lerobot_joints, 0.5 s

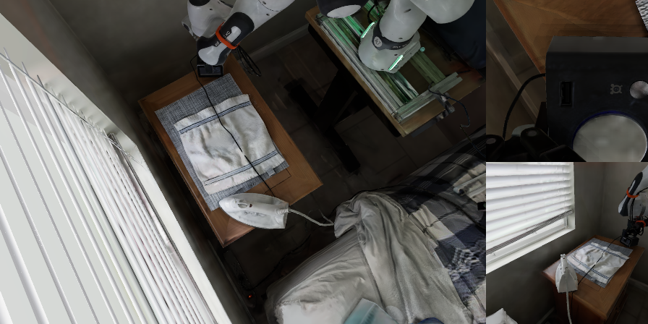R joints -8 52 -25 -107 42 150 -30, 495 -348 45, 0 0 -100, 51 86 0, 77. Camera 766 300 1144, -14 -22 -97, -84 54 0
{"j1.pos": -7.7, "j2.pos": 51.8, "j3.pos": -25.4, "j4.pos": -107.1, "j5.pos": 42.4, "j6.pos": 150.0, "j7.pos": -30.3, "grip.pos": 88}

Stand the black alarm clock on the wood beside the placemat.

{"j1.pos": -10.2, "j2.pos": 51.8, "j3.pos": -22.6, "j4.pos": -107.3, "j5.pos": 39.9, "j6.pos": 151.8, "j7.pos": -41.5, "grip.pos": 43}
